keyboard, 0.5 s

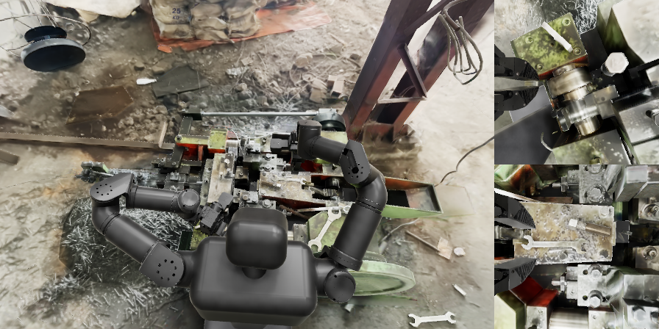R 230 1088 692, 0 100 0, 6 0 100, 45. L -112 1150 386, 0 100 0, 90 0 -45, 8. Camera 1173, 1 84 55, 100 -1 0

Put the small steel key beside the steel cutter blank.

L> a52 f15 w6 e6 x8
